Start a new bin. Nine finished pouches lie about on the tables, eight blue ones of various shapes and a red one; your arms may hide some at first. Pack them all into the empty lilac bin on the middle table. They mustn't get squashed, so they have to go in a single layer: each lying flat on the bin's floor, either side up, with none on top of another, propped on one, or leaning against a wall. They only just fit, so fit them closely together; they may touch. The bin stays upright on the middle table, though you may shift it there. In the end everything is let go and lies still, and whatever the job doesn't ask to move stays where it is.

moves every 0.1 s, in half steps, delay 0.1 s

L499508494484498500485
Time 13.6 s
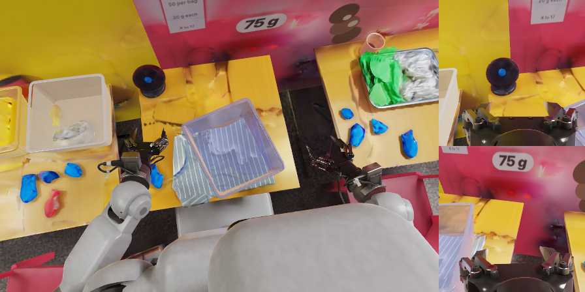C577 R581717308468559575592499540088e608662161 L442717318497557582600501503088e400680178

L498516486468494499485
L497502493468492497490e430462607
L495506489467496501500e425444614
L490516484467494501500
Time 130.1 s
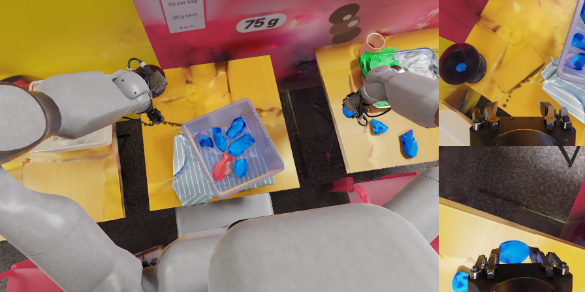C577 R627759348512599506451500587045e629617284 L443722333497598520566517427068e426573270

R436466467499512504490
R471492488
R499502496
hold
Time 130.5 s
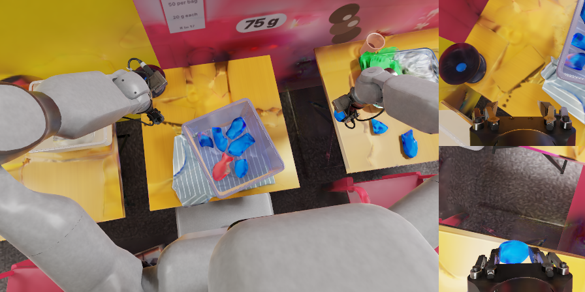C577 R616753343510599505458500591045e632613279 L443722333497598520566517427068e426573270

hold
R478486485498508500490
R456470471498514500490
R440464471500514502490
R440464471500516502490
R440464469500516502490
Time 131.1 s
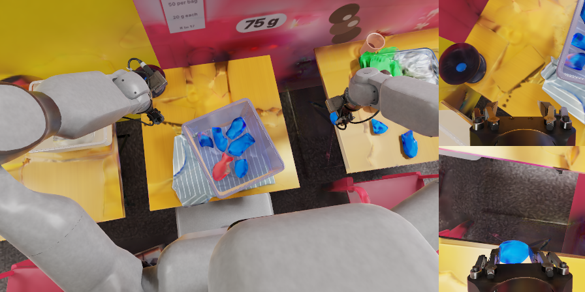C577 R610749338511599503466501594045e633611277 L443722333497598520566517427068e426573270

R440464469500514502490
R440466469500516500490
R438466469500516500490
R436468467500516502490
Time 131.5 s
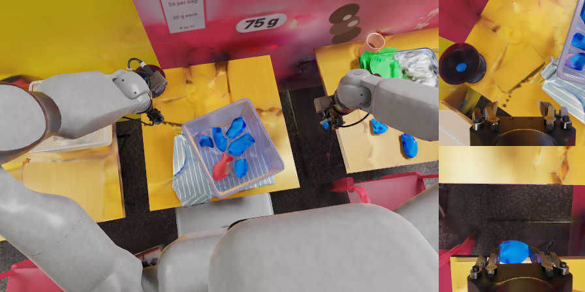C577 R600742331512599502479501598045e634609275 L443722333497598520566517427068e426573270

R438468469500516502490
R438470469500518502490
R438470469500518502490
R438472467500516502490e424396548
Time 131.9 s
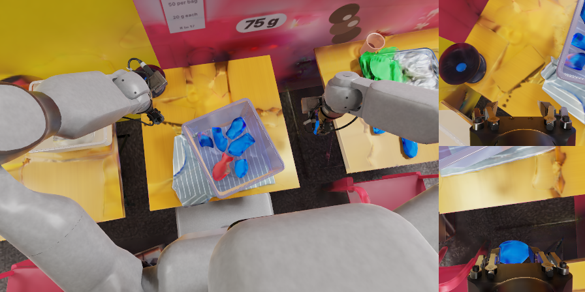C577 R586735323511599499496502600045e632605276 L443722333497598520566517427068e426573270

R446472468500516498490e401378552
R456472469501516496490
R451476465498518498490
R447478464498518500490e418434522
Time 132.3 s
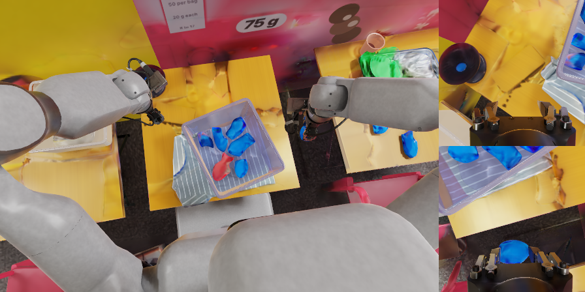C577 R573730316510599497510502599045e616587284 L443722333497598520566517427068e426573270

R448478466500518498490e423440515
R448480466500518500490
R447482464500518500490
R442486465502518502490e442468510
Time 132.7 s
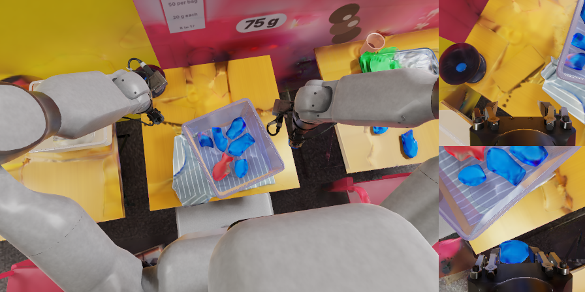C577 R562726309509599494526503597045e602577287 L443722333497598520566517427068e426573270

R440490465502516502490e442472510
R441496463500518502490
R437502463500518502490
R439510463500518502490e426486520
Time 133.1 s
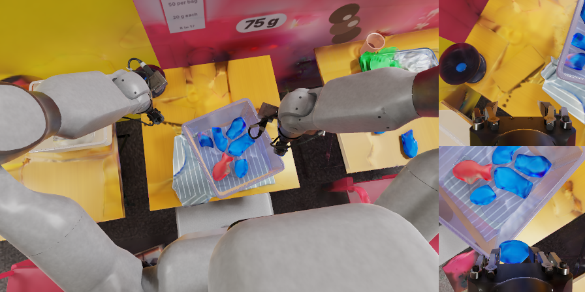C577 R550724302507600494541503591045e591573290 L443722333497598520566517427068e426573270

R439516463500516502490e408484519
R448526468500516500490
R446534468500514500490
R446536470500514500490e441530534
